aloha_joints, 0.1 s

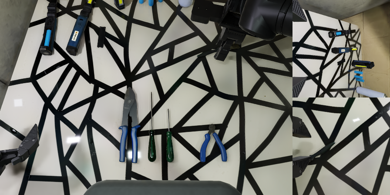R joints -100 -37 122 -89 -56 52 38, 505 -227 64, 0 1 -100, 96 -26 0, 41. L joints 62 9 49 -155 30 36 -31, 270 338 171, 80 -22 -56, -27 -96 -1, 108. Camera 145 2 846, 25 1 -97, 0 -100 -1
[1.075, 0.157, 0.851, -2.710, 0.519, 0.633, -0.549, 1.00, -1.748, -0.645, 2.121, -1.549, -0.977, 0.910, 0.660, 0.38]

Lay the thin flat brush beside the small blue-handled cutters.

[1.075, 0.157, 0.851, -2.710, 0.519, 0.633, -0.549, 1.00, -1.781, -0.659, 2.218, -1.516, -0.802, 0.714, 0.805, 0.37]
